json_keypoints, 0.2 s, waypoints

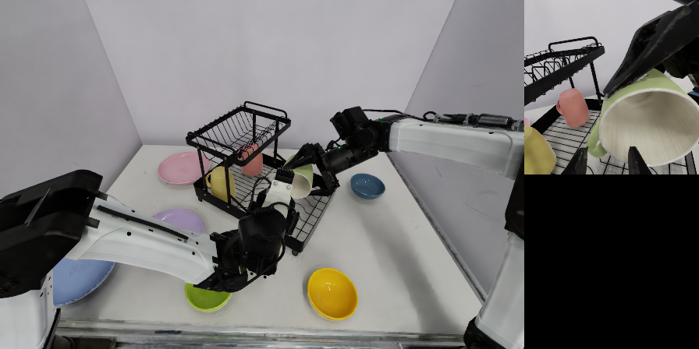R 323 -75 215, -15 87 -47, 15 49 86, 81. L 288 -32 213, 98 -20 -3, -20 -97 -16, 34. Camera -90 4 591, 76 0 -66, 2 -100 1
{"right": {"points": [341.8, -179.5, 271.2, 315.6, -99.8, 171.7, 330.9, -50.4, 258.5]}, "left": {"points": [170.0, -8.5, 217.2, 282.2, -58.2, 208.9, 292.9, -6.3, 217.6]}}

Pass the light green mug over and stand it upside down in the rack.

{"right": {"points": [343.2, -179.8, 267.9, 319.9, -90.7, 185.4, 329.2, -61.1, 236.5]}, "left": {"points": [163.5, -6.2, 209.0, 275.0, -55.7, 193.9, 286.4, -4.5, 206.2]}}
